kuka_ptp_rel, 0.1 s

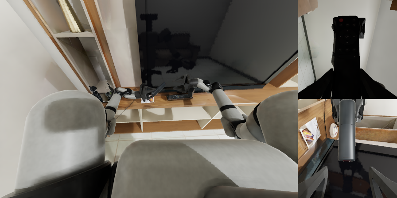R joints -16 29 3 -85 -25 -83 -48, 525 -111 203, 18 95 -24, 4 24 97, 58. L joints -18 18 -6 -77 88 88 -38, 494 23 167, 0 -97 22, 5 22 97, 37. Torso joints 459. Base. Camera 64 61 543, 69 0 -72, 0 -100 -1

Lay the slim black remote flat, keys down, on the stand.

R: PTP_REL {A1 0.41, A2 -1.63, A3 0.00, A4 -0.55, A5 -1.43, A6 0.55, A7 -0.38}
R: GRIP(58.4)
L: GRIP(25.0)
